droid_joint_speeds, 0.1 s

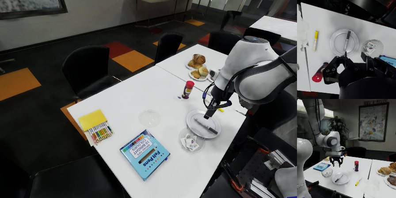R joints 31 0 -26 -159 3 159 -19, 384 34 132, 0 2 -100, -35 94 2, 61. Camera 248 528 607, 54 -46 -71, -58 -81 8

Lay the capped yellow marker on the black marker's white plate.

[-0.42, 0.50, 0.00, 0.32, 0.85, 0.07, -0.61, 0.31]
